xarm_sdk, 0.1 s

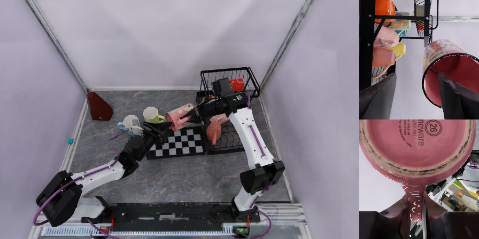R 323 -62 325, 16 76 -64, -67 -39 -63, 13. L 332 10 235, 86 -51 -8, 6 -6 100, 58. Camera -94 -40 981, 53 0 -85, 0 -100 0
right.set_servo_cartesian([322.6, -62.5, 325.3, -135.3, 26.6, -36.3])
right.set_gripper_position(127)
left.set_servo_cartesian([332.1, 9.6, 234.8, 94.4, -1.1, 59.2])
left.set_gripper_position(568)

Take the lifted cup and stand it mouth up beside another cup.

right.set_servo_cartesian([323.7, -62.4, 322.5, -135.7, 26.4, -36.5])
right.set_gripper_position(0)
left.set_servo_cartesian([339.5, 1.0, 245.6, 92.8, -1.0, 59.9])
left.set_gripper_position(569)
